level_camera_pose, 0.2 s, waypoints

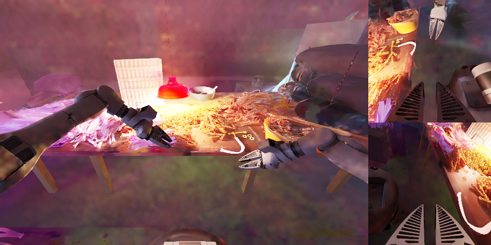R 292 551 538, -57 72 39, 22 -33 92, 26. L -75 443 566, 69 72 9, -5 18 -98, 29. Base. Camera 626, 0 50 86, 100 0 0
R573638385443572539522467592026 L481611392569572509495518402029 B500500500

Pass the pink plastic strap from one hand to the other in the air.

R573638385443573539522468592026 L481611392569572509495518402030 B509496500
